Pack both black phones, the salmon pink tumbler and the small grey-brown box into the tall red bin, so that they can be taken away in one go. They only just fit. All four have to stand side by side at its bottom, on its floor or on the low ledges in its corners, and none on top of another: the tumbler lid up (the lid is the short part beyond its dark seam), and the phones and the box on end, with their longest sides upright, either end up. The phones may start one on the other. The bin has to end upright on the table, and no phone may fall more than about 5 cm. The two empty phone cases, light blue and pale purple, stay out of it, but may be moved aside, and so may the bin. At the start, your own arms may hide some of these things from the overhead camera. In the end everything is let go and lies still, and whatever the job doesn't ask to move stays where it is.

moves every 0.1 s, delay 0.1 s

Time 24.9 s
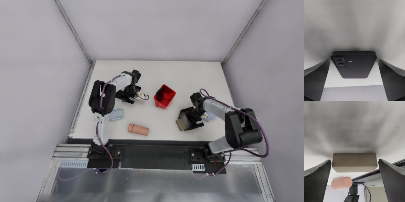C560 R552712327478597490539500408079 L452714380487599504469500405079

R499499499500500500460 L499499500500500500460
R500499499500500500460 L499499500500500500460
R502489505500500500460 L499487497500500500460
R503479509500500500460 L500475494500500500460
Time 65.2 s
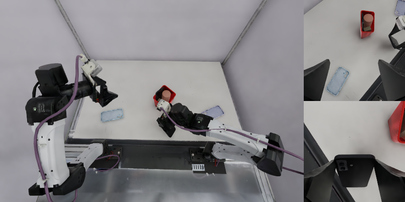C560 R518678325432556548558501581071 L458618334568537563568500426090

R529417546535510541490
R531415550536507537490
R533413552536505534490
R521421553532501526490
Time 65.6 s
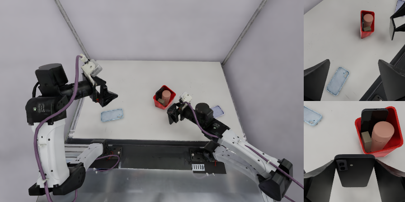C560 R530667338430526567570504571071 L458618334568537563568500426090

R508429552528497520490
R487444540522493514490
R475454531518492510490
R479448517519494510490
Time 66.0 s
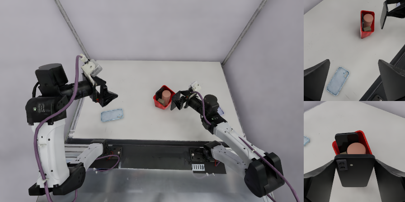C560 R535664355431512572572506569071 L458618334568537563568500426090

R485436508522496510490
R491437504521497510490
R494444503518498509490
R495449502516498508490
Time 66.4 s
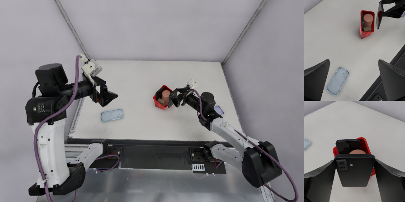C560 R531662358429507570570505571071 L458618334568537563568500426090

R495452502515499507490
R496456501514499507490
R498466500511499505490
R500479499507500504490
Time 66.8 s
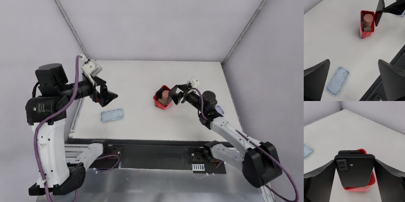C560 R530653359428498569569502572071 L458618334568537563568500426090

R501490500503500502490
hold
R501503501
R501504501
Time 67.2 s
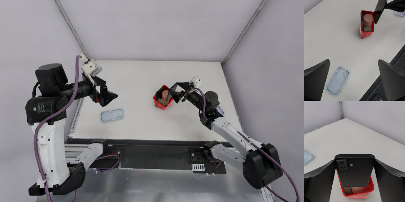C560 R530649358427492568568500573071 L458618334568537563568500426090

R501503501
R501503501
R501503501
R501503501
R501503501
R501503501
R501503501
R501503501
R500503500
R500503500
R500502500
hold
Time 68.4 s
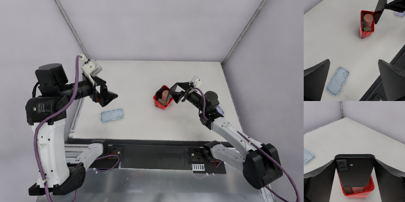C560 R530649358427493568568500573071 L458618334568537563568500426090

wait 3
R499503501
R499506502500500499490
R498509503
R498510504500501498490
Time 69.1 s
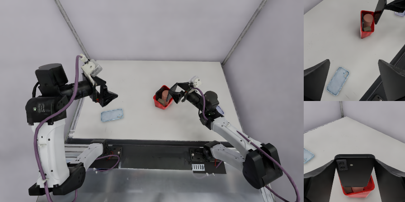C560 R530650358427494568568501573071 L458618334568537563568500426090

R498510504
R499509504502501498490
R499507503503501498490
R499509502503501498490
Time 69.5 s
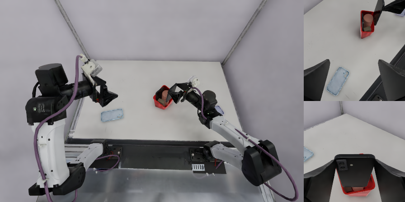C560 R529653360427496568568502573071 L458618334568537563568500426090

R500510501503501499490
R500512500503501499490
R500516499
R501517499
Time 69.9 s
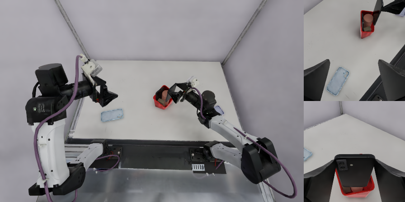C560 R529654360427495568568501573071 L458618334568537563568500426090

R501516499
R501515499
R501514499
R501515499
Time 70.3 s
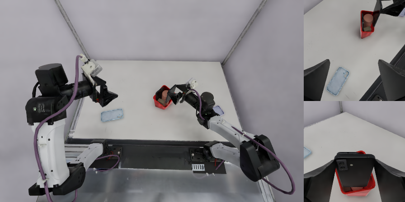C560 R529657360427496568568501573071 L458618334568537563568500426090

R502515498
R502515498
R502515498
R502514499503501499490
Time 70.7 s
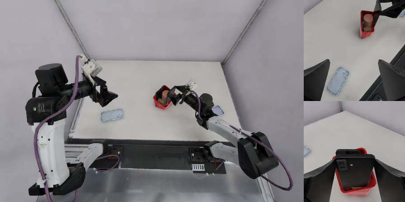C560 R529660360427496568568501573071 L458618334568537563568500426090

R502514499503501499490
R503514498503501499490
R503513498503501500490
R503513498503501500490
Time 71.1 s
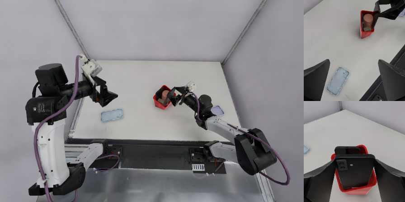C560 R529663361427496568568501573071 L458618334568537563568500426090

R503514498
R503513498
R504512497
R503512497
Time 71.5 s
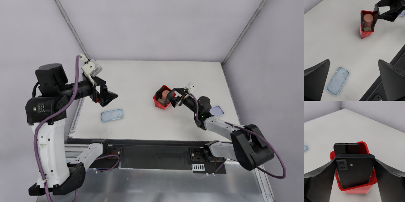C560 R529667361427495568568501573071 L458618334568537563568500426090

R503512497
R503513497
R503512497
R503512496
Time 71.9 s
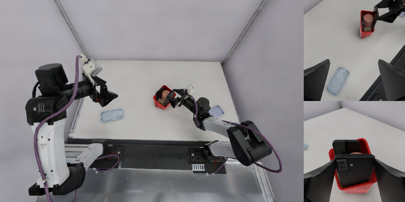C560 R529670361427495568568500573071 L458618334568537563568500426090

R503512496
R503512496
R503512496
R504512496
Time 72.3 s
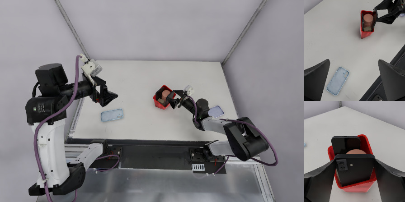C560 R529672361427495568568500573071 L458618334568537563568500426090

R504512496
R504511496
R504511496
R504507496
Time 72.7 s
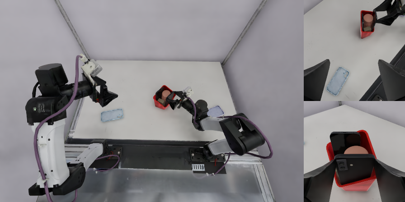C560 R529675361427495568568500573071 L458618334568537563568500426090

R504504496
R504504495
R504504495
R504504495
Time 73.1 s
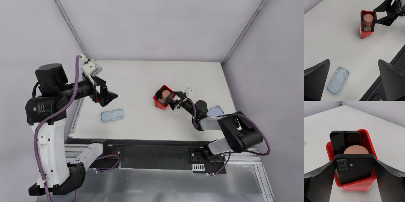C560 R528675361427494568568500573071 L458618334568537563568500426090

R504504496
R504505497
R503505498
R502505499
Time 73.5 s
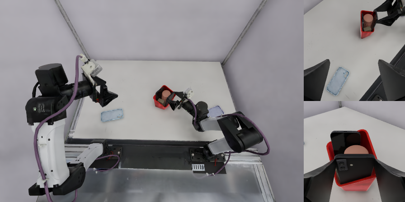C560 R529675360427492568569499573071 L458618334568537563568500426090

R501505499
R501505499
R501505500
R500504500
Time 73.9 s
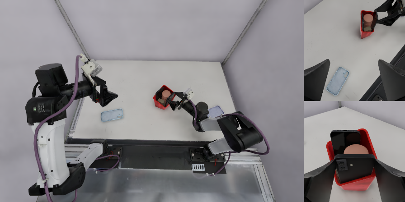C560 R529675360427492568569499573071 L458618334568537563568500426090

R500503500
R500503500
R500503500
R500503500
R500503500
R500503500
R500503500
R500503500
R500503500
R500503500
R500503500
R500503500
R500503500499500499514
R499503499499500499513
R499502499499500499513
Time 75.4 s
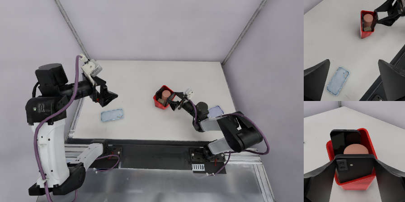C560 R530677360427494569569499573082 L458618334568537563568500426090

R499497499
R503492497
R507488495502501502500
R511484489503500502500
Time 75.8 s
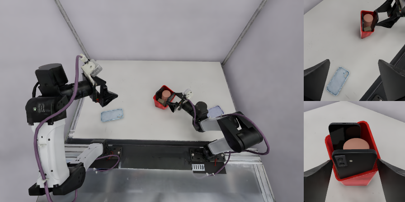C560 R530679360428498569569500572084 L458618334568537563568500426090

R515484485503500502500
R516481481503499502500
R516479478502498502500
R516474476501497501506
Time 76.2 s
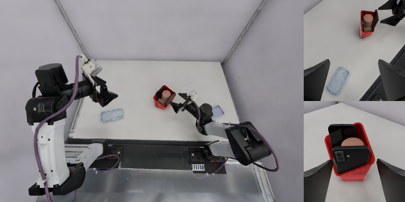C560 R536673356430495571571498570084 L458618334568537563568500426090

R517472475500497501506
R514479477498497500505
R510487480495496500500
R503499488493496499500
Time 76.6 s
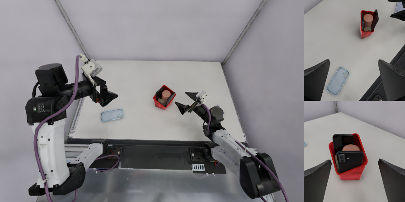C560 R542663350430489571572495570089 L458618334568537563568500426090

R499500494494496500500
R496497498497497501500
R496492500
R497488501502498502500
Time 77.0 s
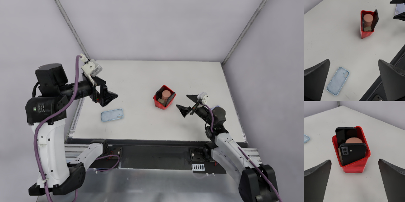C560 R544666347429496570571498571089 L458618334568537563568500426090

R497486501503498502500
R497486501503498502500
R498489500503499502500
R499492500
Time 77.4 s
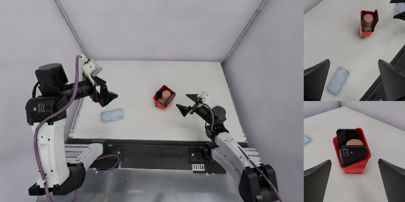C560 R543664347428495569570498572089 L458618334568537563568500426090

R499495500
R500497500
R500497500
hold
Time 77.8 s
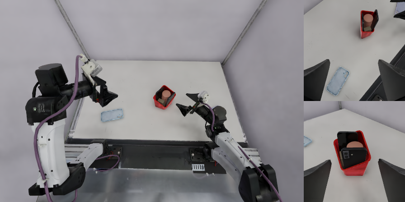C560 R543662347428493569569498572089 L458618334568537563568500426090

hold
hold
hold
hold
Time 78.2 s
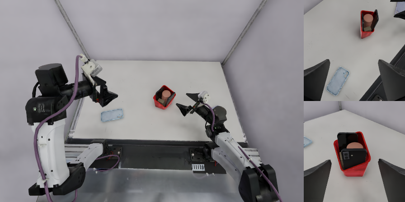C560 R543662347428492569569498572089 L458618334568537563568500426090

hold
hold
hold
hold
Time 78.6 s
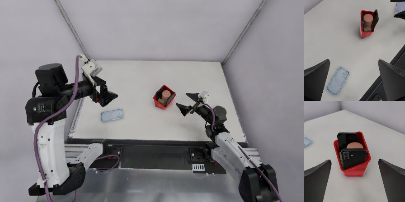C560 R543662347428492569569498572089 L458618334568537563568500426090

hold
hold
hold
hold
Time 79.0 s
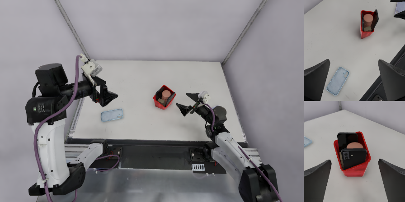C560 R543662347428492569569498572089 L458618334568537563568500426090

hold
hold
hold
hold
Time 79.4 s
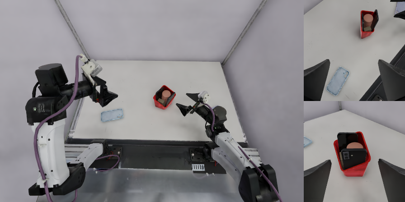C560 R543662347428492569569498572089 L458618334568537563568500426090

done
